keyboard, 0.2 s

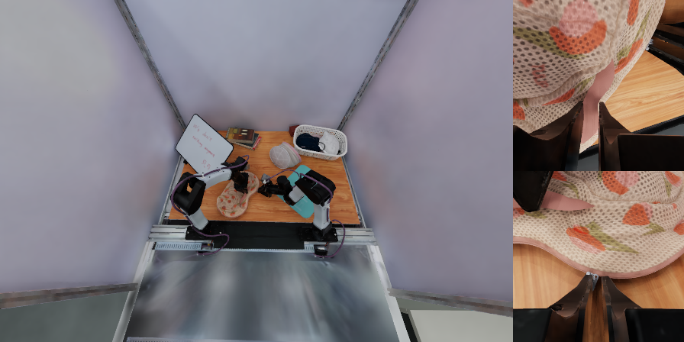R 7 946 430, -90 33 29, 31 2 95, 10. L -73 912 408, 32 94 9, 94 -30 -15, 11. Camera 967, -1 86 52, 100 1 0

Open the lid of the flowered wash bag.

R> r1 w1 x10 L> d1 r1 x11
